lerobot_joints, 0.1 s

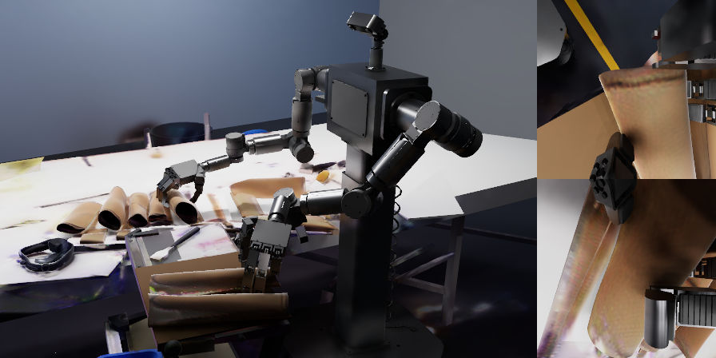R joints -93 78 -86 87 99 -16 76, 546 -481 -34, 12 0 -99, -95 29 -12, 66, tips -58 -55 143, -80 -136 145, -52 -146 140, -6 -90 64. L joints -122 -106 -44 42 -116 99 -115, 512 295 39, 31 -24 -92, 8 97 -23, 72, tips -57 74 135, -81 168 130, -46 169 130, -11 105 32. Camera 946 1615 822, -32 -88 -34, -94 34 0
{"right_j1.pos": -92.6, "right_j2.pos": 78.3, "right_j3.pos": -86.1, "right_j4.pos": 87.5, "right_j5.pos": 99.3, "right_j6.pos": -16.2, "right_j7.pos": 76.0, "right_grip.pos": 53, "right_thumb_x.pos": -58.2, "right_thumb_y.pos": -55.1, "right_thumb_z.pos": 143.3, "right_index_x.pos": -80.5, "right_index_y.pos": -135.7, "right_index_z.pos": 144.7, "right_middle_x.pos": -51.9, "right_middle_y.pos": -146.4, "right_middle_z.pos": 140.1, "right_ring_x.pos": -5.8, "right_ring_y.pos": -90.4, "right_ring_z.pos": 64.4, "left_j1.pos": -121.7, "left_j2.pos": -106.4, "left_j3.pos": -44.2, "left_j4.pos": 41.6, "left_j5.pos": -115.8, "left_j6.pos": 99.5, "left_j7.pos": -115.2, "left_grip.pos": 55, "left_thumb_x.pos": -56.9, "left_thumb_y.pos": 73.6, "left_thumb_z.pos": 135.0, "left_index_x.pos": -80.8, "left_index_y.pos": 168.5, "left_index_z.pos": 130.3, "left_middle_x.pos": -45.8, "left_middle_y.pos": 169.1, "left_middle_z.pos": 129.7, "left_ring_x.pos": -11.2, "left_ring_y.pos": 105.1, "left_ring_z.pos": 32.2}

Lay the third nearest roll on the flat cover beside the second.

{"right_j1.pos": -92.5, "right_j2.pos": 78.6, "right_j3.pos": -85.9, "right_j4.pos": 87.2, "right_j5.pos": 99.3, "right_j6.pos": -16.5, "right_j7.pos": 75.5, "right_grip.pos": 12, "right_thumb_x.pos": -58.2, "right_thumb_y.pos": -55.1, "right_thumb_z.pos": 143.3, "right_index_x.pos": -80.5, "right_index_y.pos": -135.7, "right_index_z.pos": 144.7, "right_middle_x.pos": -51.9, "right_middle_y.pos": -146.4, "right_middle_z.pos": 140.1, "right_ring_x.pos": -5.8, "right_ring_y.pos": -90.3, "right_ring_z.pos": 63.9, "left_j1.pos": -121.7, "left_j2.pos": -106.4, "left_j3.pos": -44.2, "left_j4.pos": 41.6, "left_j5.pos": -115.7, "left_j6.pos": 99.5, "left_j7.pos": -115.2, "left_grip.pos": 73, "left_thumb_x.pos": -58.7, "left_thumb_y.pos": 63.5, "left_thumb_z.pos": 140.8, "left_index_x.pos": -80.6, "left_index_y.pos": 168.3, "left_index_z.pos": 130.3, "left_middle_x.pos": -56.9, "left_middle_y.pos": 190.7, "left_middle_z.pos": 128.8, "left_ring_x.pos": -11.2, "left_ring_y.pos": 105.1, "left_ring_z.pos": 32.4}
